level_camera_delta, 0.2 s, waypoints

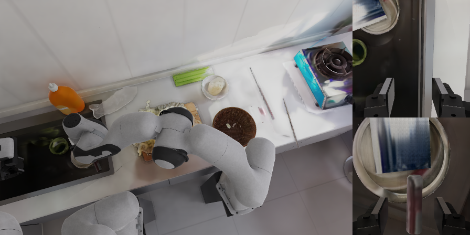R -473 1161 302, -16 98 -9, 84 19 51, 44. L -594 852 155, 0 100 0, 28 0 -96, 36. Camera 1372, 0 93 38, 100 0 0

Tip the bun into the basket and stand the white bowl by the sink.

R524429500498500496499 L500500500500500500501
